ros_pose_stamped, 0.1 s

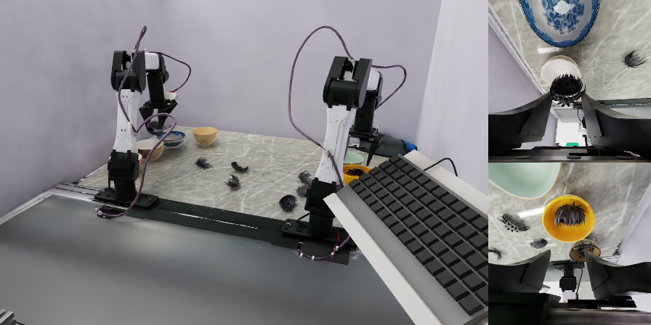R 309 -370 122, 2 -1 -100, -19 -98 0, 77. L 354 402 141, 4 -1 -100, -10 -99 0, 61. Camera -875 -388 592, 87 30 -40, 32 -95 0
right_pose: {position: {x: 0.3090, y: -0.3700, z: 0.1217}, orientation: {x: 0.995, y: -0.096, z: 0.010, w: 0.002}}
right_gripper: {position: 0.0773}
left_pose: {position: {x: 0.3538, y: 0.4019, z: 0.1407}, orientation: {x: 0.998, y: -0.051, z: 0.022, w: 0.002}}
left_gripper: {position: 0.0612}

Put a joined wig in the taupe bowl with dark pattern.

right_pose: {position: {x: 0.3089, y: -0.3700, z: 0.1217}, orientation: {x: 0.995, y: -0.096, z: 0.009, w: 0.002}}
right_gripper: {position: 0.0776}
left_pose: {position: {x: 0.3401, y: 0.4108, z: 0.1447}, orientation: {x: 1.000, y: -0.025, z: 0.004, w: 0.002}}
left_gripper: {position: 0.0537}
